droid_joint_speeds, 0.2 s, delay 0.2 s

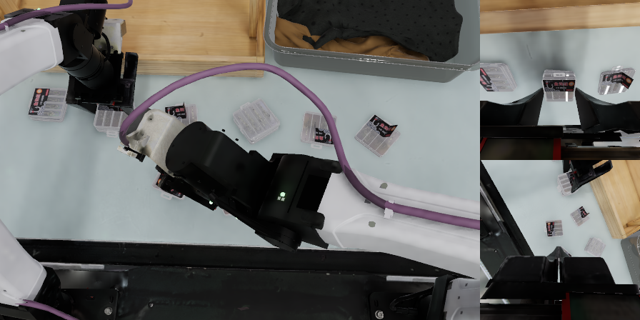R joints 67 92 66 -15 11 -4, 198 78 152, 46 60 -66, 87 -47 18, 0. L joints -9 111 75 -41 -2 -5, 367 256 40, 24 -1 -97, -5 -100 -1, 67. Camera 0 -1 708, 36 1 -93, 1 -100 -1

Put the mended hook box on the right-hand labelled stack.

[-0.40, 0.54, 0.74, -0.36, -0.55, -0.01, 1.00, 0.00, 0.00, 0.00, 0.01, 0.00, 0.02, 0.07]
